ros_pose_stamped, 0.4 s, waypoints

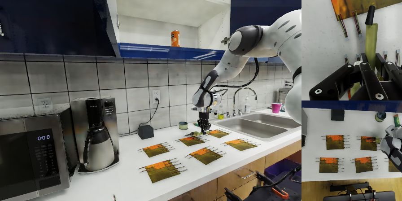R 610 -220 41, 1 0 -100, -99 17 -1, 18. Camera -46 487 424, 91 -39 -13, -40 -91 -5
pose: {position: {x: 0.6095, y: -0.2197, z: 0.0408}, orientation: {x: -0.645, y: 0.764, z: -0.004, w: 0.004}}
gripper: {position: 0.0181}

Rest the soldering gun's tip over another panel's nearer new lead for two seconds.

pose: {position: {x: 0.6063, y: -0.2930, z: 0.0586}, orientation: {x: -0.664, y: 0.748, z: 0.001, w: 0.000}}
gripper: {position: 0.0001}
